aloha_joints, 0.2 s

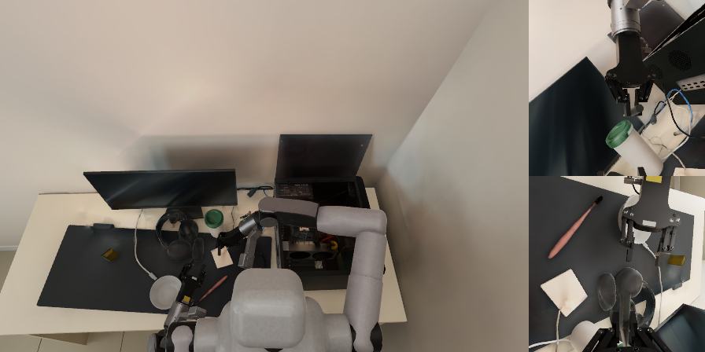R joints 98 18 -110 -93 10 -21 32, 333 171 190, -13 68 -73, 8 74 67, 11. L joints 59 4 -23 -120 21 -45 -12, 269 255 159, 95 -31 3, -22 -72 -66, 41. Camera -82 39 1333, 53 -3 -85, -3 -100 2
[1.030, 0.062, -0.393, -2.092, 0.371, -0.788, -0.203, 0.58, 1.711, 0.312, -1.918, -1.620, 0.181, -0.372, 0.553, 0.15]

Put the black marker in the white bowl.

[1.059, 0.033, -0.397, -2.077, 0.439, -0.859, -0.161, 0.57, 1.611, 0.211, -1.904, -1.558, 0.189, -0.282, 0.517, 0.00]
